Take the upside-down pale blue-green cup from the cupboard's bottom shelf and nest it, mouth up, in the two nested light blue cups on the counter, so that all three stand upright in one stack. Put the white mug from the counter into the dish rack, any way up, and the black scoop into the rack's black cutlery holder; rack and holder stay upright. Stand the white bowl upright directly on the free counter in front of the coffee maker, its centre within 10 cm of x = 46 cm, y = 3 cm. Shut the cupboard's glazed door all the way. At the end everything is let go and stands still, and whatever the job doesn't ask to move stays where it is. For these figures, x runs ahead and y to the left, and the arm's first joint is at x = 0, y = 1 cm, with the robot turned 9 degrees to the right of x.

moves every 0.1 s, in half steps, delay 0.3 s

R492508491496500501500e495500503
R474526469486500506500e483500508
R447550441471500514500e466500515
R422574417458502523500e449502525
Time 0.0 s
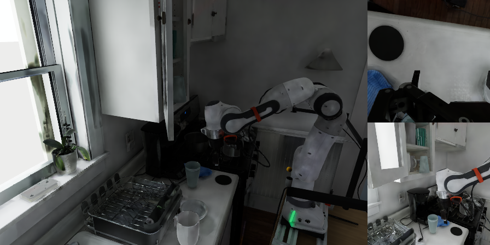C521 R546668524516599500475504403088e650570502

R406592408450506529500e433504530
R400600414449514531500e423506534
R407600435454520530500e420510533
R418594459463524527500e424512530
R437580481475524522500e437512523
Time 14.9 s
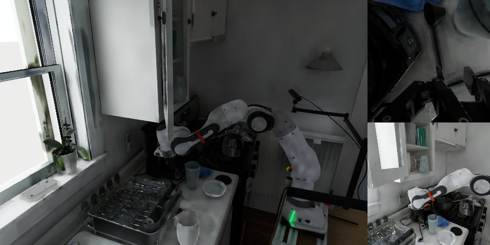C521 R490704548522597510539501408034e589601524

R501496496
R501498496
R503498497
hold
hold
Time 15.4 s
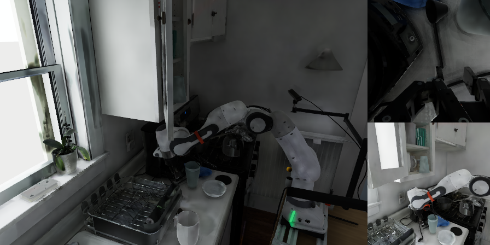C521 R489704548522597510539501408034e588602525

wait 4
R503498497
R505508504500492500495
R509516513500484500495
R514530523500472500495
R516540532499464502500
R512548531501468502500
R511552528503474503500
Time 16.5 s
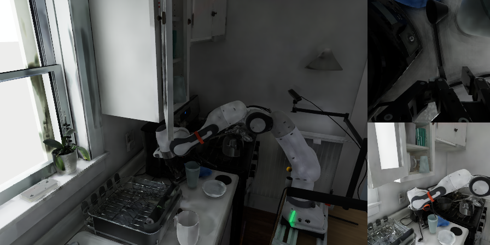C521 R490705548523597510543500410029e588602525

R505548520503482503500
R500546515503488505500
R493534510503492505473
R491524510503494505473
R488514511503494505476
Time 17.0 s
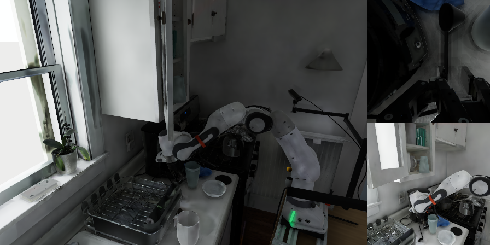C521 R493712551522597512555498416028e588602526

R488510511503494505485
R490510512503496505494
R490510512503496505500
R479492508510488509500
R468472503517482513500
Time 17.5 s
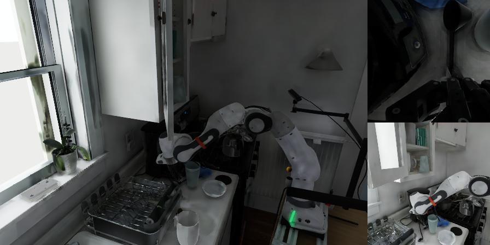C521 R493715551522597512556498417003e588603526

R454458478517478513497
R449448454515478513497
R447444441513478512497
R453432418510492507497
R463424399505504504497
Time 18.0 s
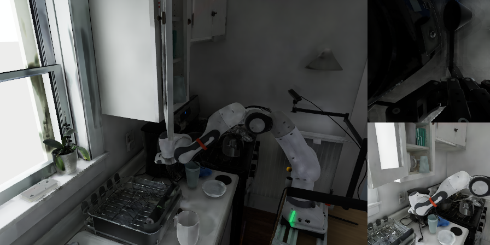C521 R488712552515597520562507422003e588602524

R475424399504514501497
R484428406501518498497
R493448438501516498497
R500470465499512498497
R505486485496510499497
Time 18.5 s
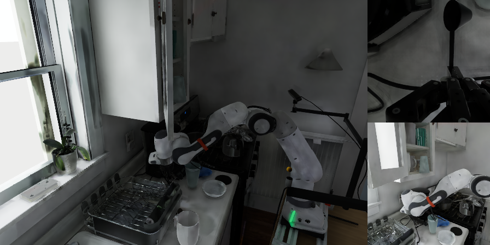C521 R480702536509596526566513426003e588601518

R507494492497510497497
R507494492496510499497
R507494492496508499497
R505494491496506499497
R502496492
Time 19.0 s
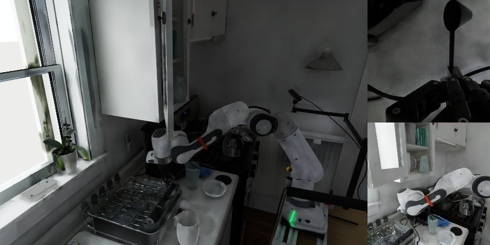C521 R479697531510596526564514424003e588600515

R501496496
hold
hold
hold
hold
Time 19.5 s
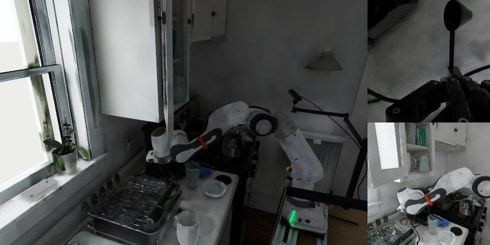C521 R479696530511596524561512422003e588600515

hold
R500500500502500501497e501500498
R499496502503502503497e502496499
R497490503507506506497e507492498
R496482505509510511497e512484495
R493472508514514515497e521476494
R493462510519518520497e528468491
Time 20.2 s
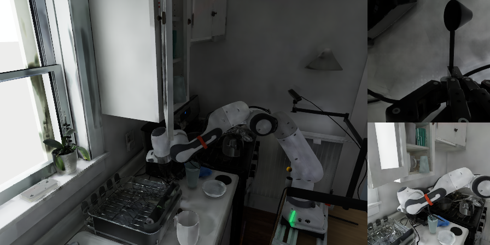C521 R479696530511596524560512421003e588600515

R493456510521520527497e536458490
R495452509522522531497e545450488
R500446508523524536497e553444489
R505440506522524538497e560440486
R506436500523526542497e565438484
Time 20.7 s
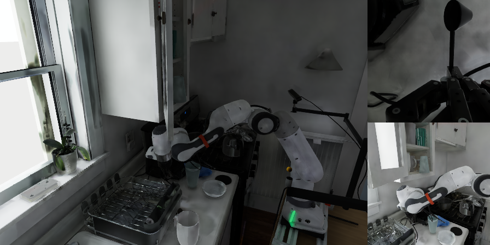C521 R477691530506595529549523416003e590598514

R510432495520526545497e572438484
R513432491519526549497e576436483
R517432484514526550497e580438482
R521432479511524553497e585440481
R524432474509522555497e587442480
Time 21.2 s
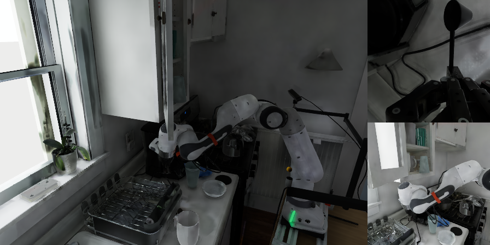C521 R474680530490591540524542412003e598590513

R530434467505520556497e592444479
R537436461501520554497e594448480
R540440456499516554497e596450478
R546444451495514553497e596454478
R549450446491512552497e598458479
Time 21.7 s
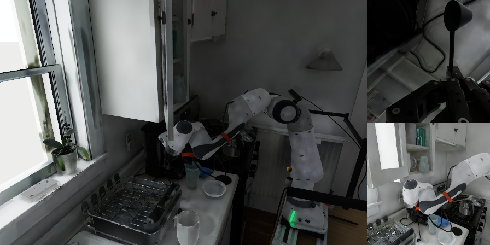C521 R474667526470582548493549413003e609582510

R554456443487508550497e597464481
R559462442486506548497e597468481
R562468445483504543497e595472482
R566476446482502539497e592476483
R568480447482502534497e589480482
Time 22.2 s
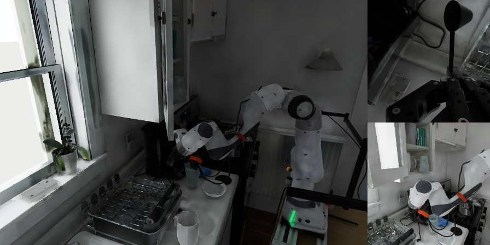C521 R479657516450571549468537413003e622575506

R567486449480500532497e584484483
R566492453481498528497e580486484
R562496458483496524497e573490486
R559500463484496520497e567492486
R554500466485496516497e560494488
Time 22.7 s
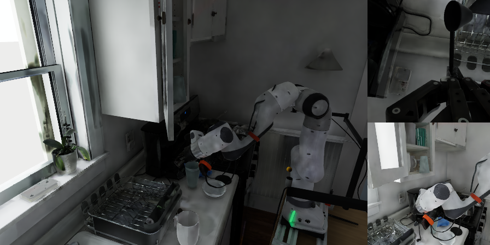C521 R487652506436563543457517411003e635572504

R548502472488496513497e551496490
R540502476491496510497e544498492
R532502482494494507497e535498494
R524502488497494503497e526498495
R519502491499494502497
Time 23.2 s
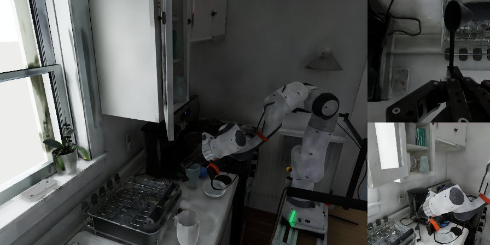C521 R494652500429560538455503411003e643571502

R514502494501494502497
R512502493501494502497
R512502493501494502498
R512502495
R509500498
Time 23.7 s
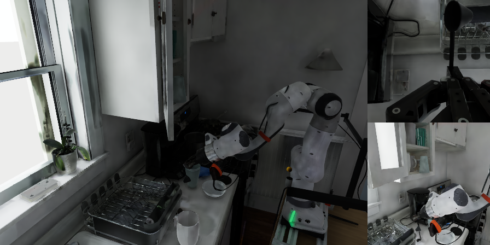C521 R496652499428559537454500411003e646570501

R504498499
hold
hold
hold
hold
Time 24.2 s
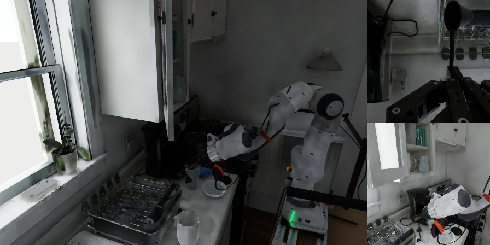C521 R498652498427559535456500410003e647570501

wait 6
R479500492504496507498
R461498484508492517498
R437496473511488528498
R416496467513486535498
R414508466513488539498
R420520466515490542498
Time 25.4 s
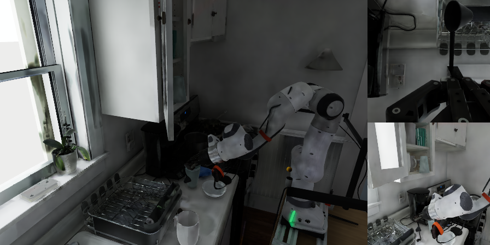C521 R496651497423553535459501409003e646571501

R444550471511494534498
R467570476507496527498
R483562480503498518498
R491560487503500511498
R496552493502502507498
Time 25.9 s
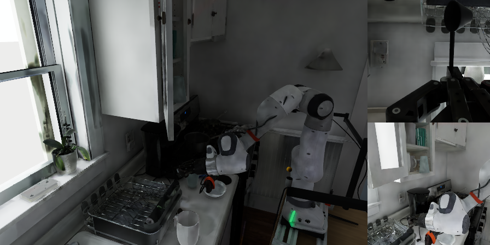C521 R486654493410530532466501406003e635572502

R497546495
R497538495
R497534495
R497530495
R499526496
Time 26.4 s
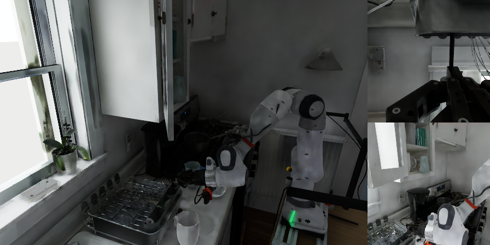C521 R485665492409526532467499406003e627574503

R499524496
R499524496
R499522496
R500522494
R500516494
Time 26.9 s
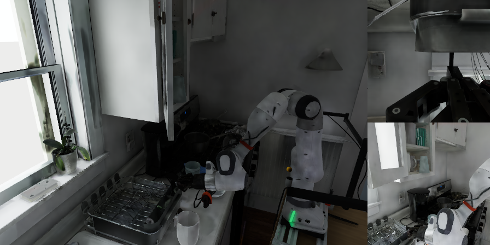C521 R485670492409526532467499406003e623575503

R500510494
R499506496
R499502496
R501504496501500502528
R500506500502500501528
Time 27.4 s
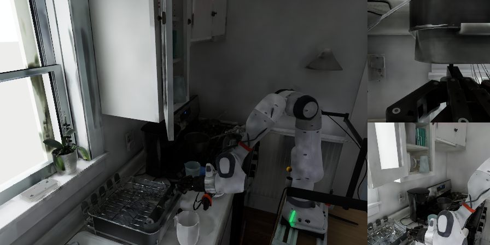C521 R484673491409526532466499406003e621576503

R501504502502500501527
R500502506500500500522
R500500506500500500514
R500500506500500500505
hold
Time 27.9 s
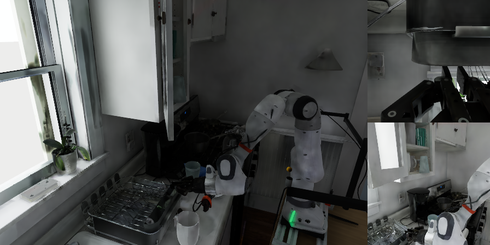C521 R484673490408524532467500406021e621576503

hold
hold
hold
hold
R514472494
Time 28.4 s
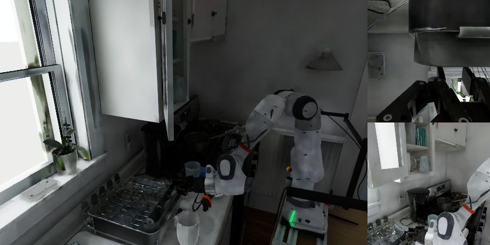C521 R484673491408524532467500406030e621576503

R528446489
R540410506503504503500
R549382525506508508500
R553366553511512512510
R553364574513516514510
R551370588514518515514
R549374596516520515506
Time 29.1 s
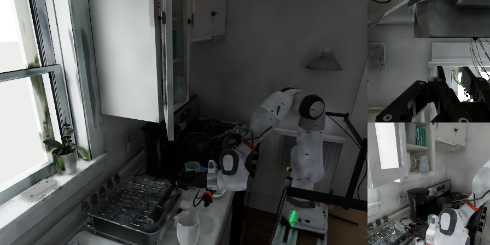C521 R486663491408520533466498406032e628574502

R547378597516520515511
R546378599518520518506
R544376598518522518512
R543376596520522518507
R541376593520520518512
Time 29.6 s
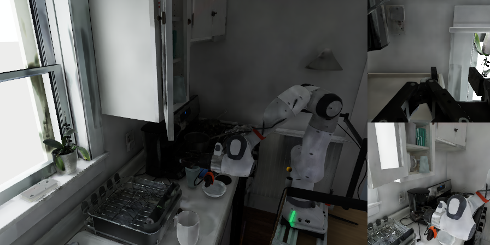C521 R492639506410505542457499410049e645571500

R541376593520520518506
R539376593522520519511
R537376592522520519506
R536376590522520519511
R534376589520518518506
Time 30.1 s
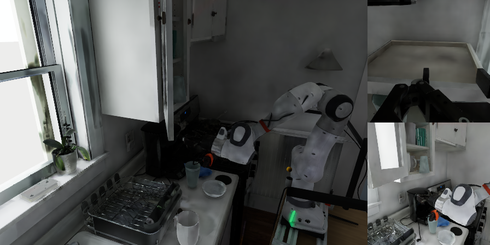C521 R498616523416489553447499415067e657571499

R530374588520518518512
R528372588520520518506
R524388576518518516509
R517402563517516513500
R509436540513510506500
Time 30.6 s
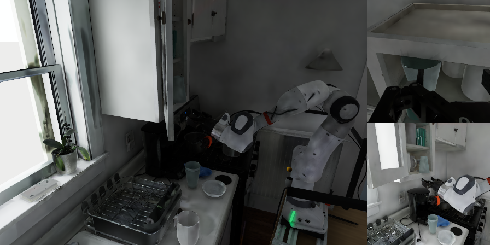C521 R504594540425473560438498421082e663572497

R502464521510508501500
R499482510507506498500
R498488506505504497500
R497490503505504497500
R497490503505504497500
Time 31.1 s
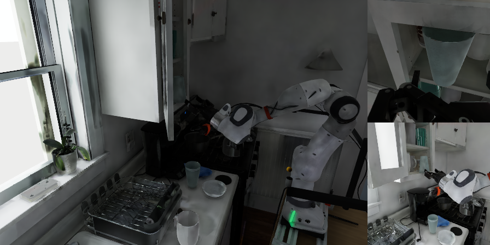C521 R507581549431463562434497425088e665572497

R497490503505504497500
R498494501505504497500
hold
R496502499
R496502499
hold
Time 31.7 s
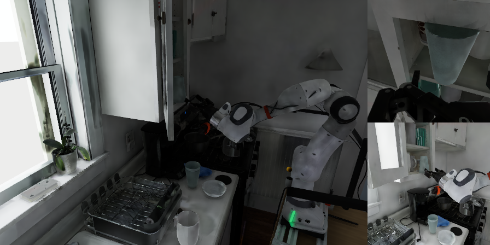C521 R507580550432462563433499426088e664572497

hold
R498504501
R498504501
hold
hold
hold
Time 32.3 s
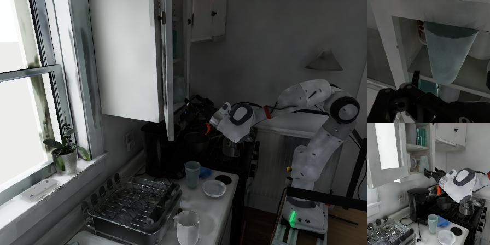C521 R507580549432462562432500426088e664572496

hold
hold
hold
R478500517
R460500530
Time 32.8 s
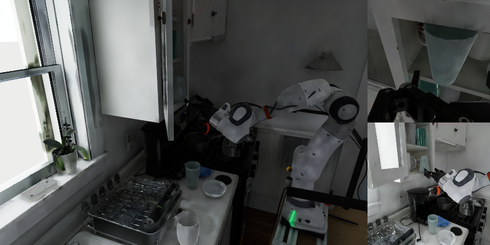C521 R507580550432462563432500426088e663572496

R457500533
R451500538
R452500536
R457498533
R465496527
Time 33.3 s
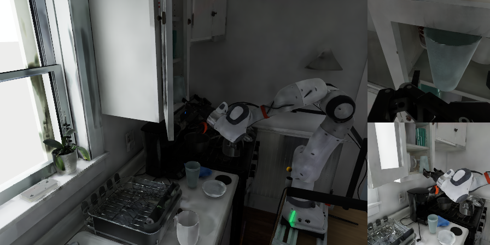C521 R503580553433463564431499427088e660571498

R470496523
R474496517502494501500
R477496516502494501500
R479496515501494502500
R479498515499494502500
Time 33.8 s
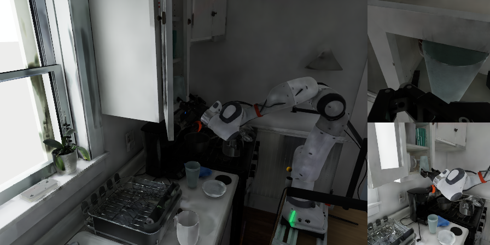C521 R497580558433463565430500428088e653570501

R481498515499494502500
R484498512499494502500
R487498509502492501500
R490498505502492501500
R495498503501492502500
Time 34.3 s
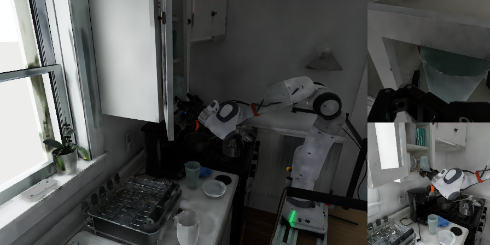C521 R494580560434463565430500428088e650570502

R495500503499492502500
R498500501499494502500
R498498501499494502500
hold
hold
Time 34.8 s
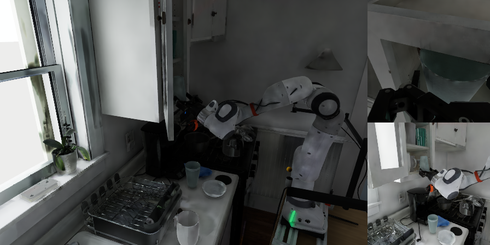C521 R493580561433463565430500428088e649570503

hold
R499502498
hold
hold
hold
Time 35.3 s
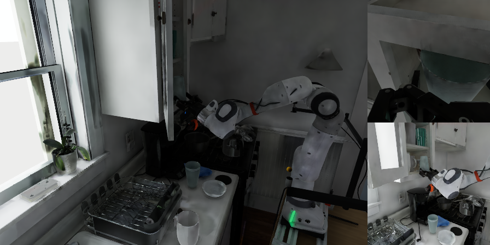C521 R493580562432462563432499427088e649570503

hold
R501500498500500500460
R500500500501500498460
R500500500501500498460
R500500500500500500460
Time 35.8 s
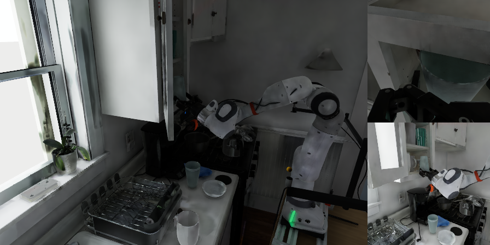C521 R493580561432462563432499426086e649570503

R512484489500500500460
R523468480500500500460
R545468461
R568474447
R586486436
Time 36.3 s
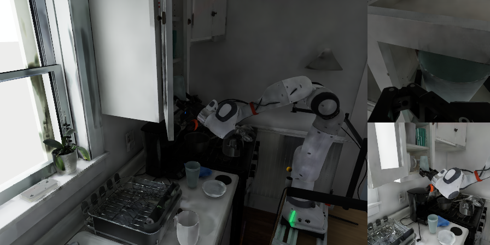C521 R493580561431463563433499426082e649570503

R580498448501506496490
R582514449510510486490
R583528451517514478490
R569540464524518467490
R555544475530522463490
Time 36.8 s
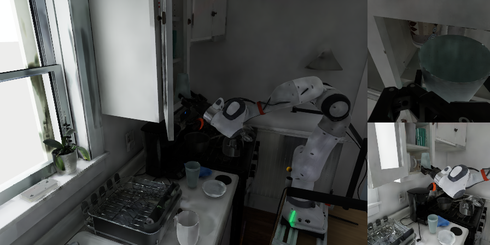C521 R500575552430462561434499425082e658571499

R543546488533524460490
R535548496533524458490
R530548498534524456490
R527546500534524456490
R527544500534524456490
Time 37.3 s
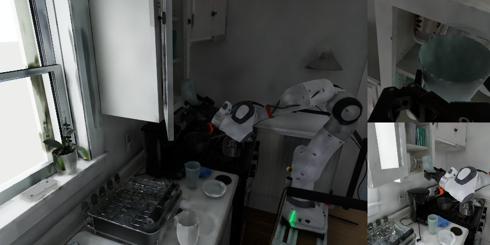C521 R507581546428467561431523431082e666572495

R529544500534524456490
R529544500536526456490
R529544500536526456490
R529546502536524456490
R527546502534522456490
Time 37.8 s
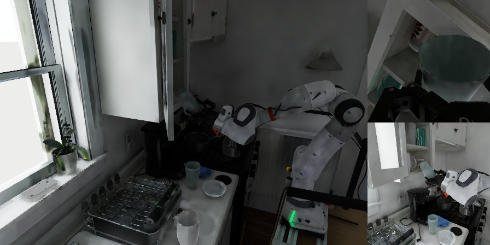C521 R508590545427474563435554447082e667573493

R528546504532522455490
R528546504532522453490
R526546503531520453490
R526546503531518451490
R524546505529516450490
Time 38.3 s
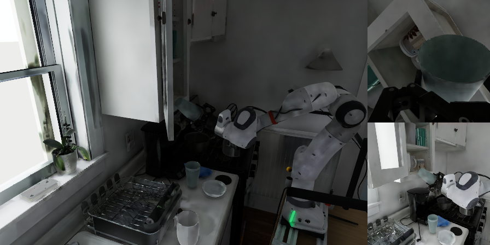C521 R509598544427480566448579467082e667573491

R523546507527516450490
R523546507525514449490
R523546507526514447490
R521546506526512447490
R521544506526512447490
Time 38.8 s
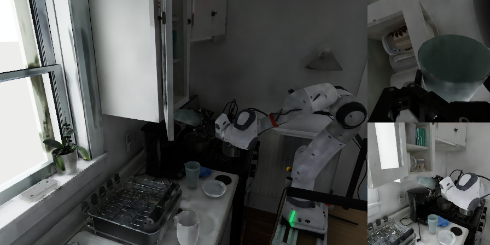C521 R510606543428491568474595485082e667574489

R519546506524512447490
R519546508524512447490
R517548507524512447490
R514552508524512447490
R512556510522510446490
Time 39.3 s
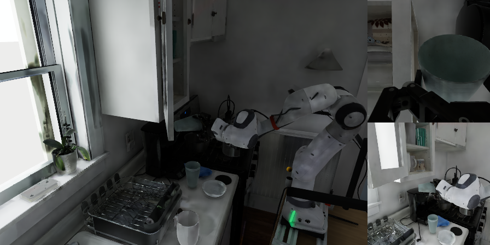C521 R511614543430504571505600500082e666574488

R509558511522510446490
R509558513522508446490
R507556512523508444490
R506554514523508444490
R504552514524508447490
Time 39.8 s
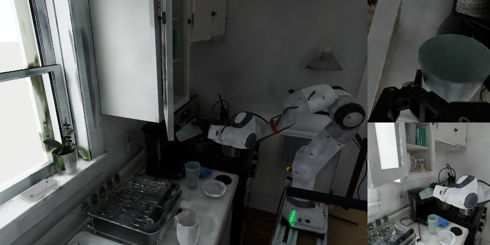C521 R512622543435515574536592513082e664573487

R502550515522506446490
R500550515522504446490
R500550515523504444490
R500550515523504444490
R500550513521504444490
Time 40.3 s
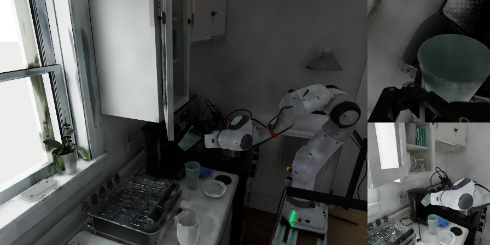C521 R513632543441525577564573525082e659572489

R499550510520504445490
R499550510520504445490
R500550508520502447490
R500538506514504458490
R502534507511504464490
